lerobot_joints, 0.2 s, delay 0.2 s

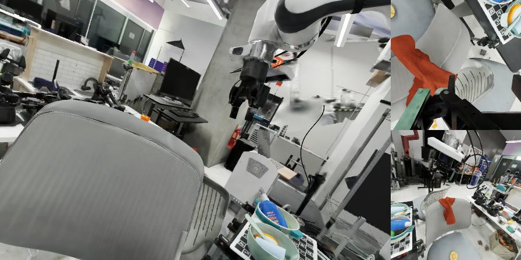R joints 12 -2 -9 -118 5 104 -54, 484 43 460, -21 9 -97, -80 56 22, 73. Camera 293 602 507, 48 -85 -23, -75 -53 40
{"j1.pos": 11.9, "j2.pos": -1.8, "j3.pos": -9.4, "j4.pos": -117.8, "j5.pos": 5.0, "j6.pos": 104.3, "j7.pos": -54.3, "grip.pos": 82}

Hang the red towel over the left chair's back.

{"j1.pos": 12.1, "j2.pos": 10.0, "j3.pos": -9.1, "j4.pos": -106.3, "j5.pos": 4.4, "j6.pos": 104.3, "j7.pos": -69.2, "grip.pos": 83}
